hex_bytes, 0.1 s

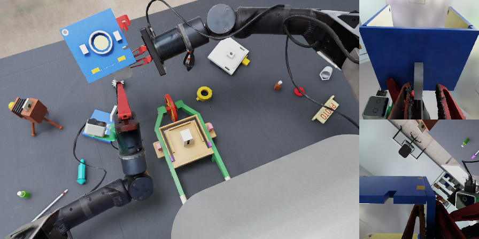R -123 474 350, -92 27 -29, 39 64 -66, 6. L -127 477 286, -12 -65 75, 25 -75 -61, 23. Camera 783, 0 91 41, 100 0 0

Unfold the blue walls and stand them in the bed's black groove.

7FC80E7FF800800800FFF89C79F79A82880486BC16
